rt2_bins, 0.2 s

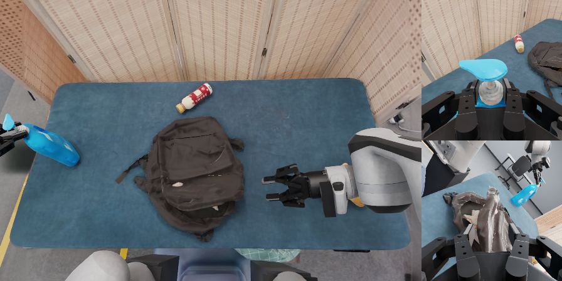R 297 -164 182, -6 93 -35, 65 31 70, 49. L 429 614 247, 67 -59 -45, -67 -74 -3, 33. Camera 149 -22 856, 40 5 -91, 5 -100 -4

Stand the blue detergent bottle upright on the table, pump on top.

0 128 128 128 128 128 128 107 128 128 128 128 128 128 233
